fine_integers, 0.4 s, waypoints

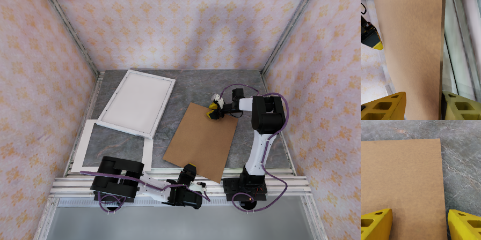R 423 -176 16, 23 82 -53, 93 -35 -14, 50. L 77 -52 29, 77 -39 -50, -44 24 -87, 32. Camera -112 3 852, 49 0 -87, 0 -100 0
42341,-17612,1599,-19382,-12331,-9486,5031,7725,-5224,2918,-12085,20009,-11497,3224

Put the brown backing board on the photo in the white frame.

41945,-17989,1134,-19751,-12221,-9043,5042,8809,-5603,6093,-11072,16451,-14329,3261
